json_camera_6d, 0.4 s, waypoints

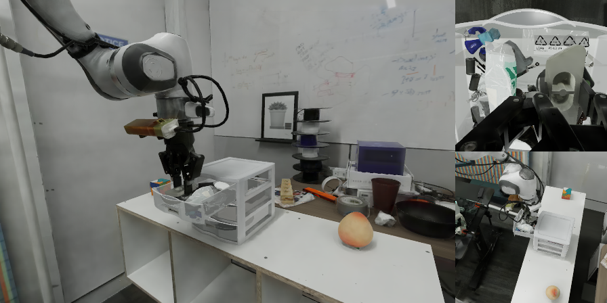R -111 91 556, 4 98 18, -80 -8 59, 35. Camera 335, -3 -98 -18
{"arm": {"position": [-0.111, 0.091, 0.556], "rotation": [-0.598, 0.168, -0.784, -0.801, -0.080, 0.594], "gripper": 0.035}}

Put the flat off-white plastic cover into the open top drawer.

{"arm": {"position": [-0.111, 0.090, 0.556], "rotation": [-0.597, 0.170, -0.784, -0.801, -0.081, 0.593], "gripper": 0.048}}
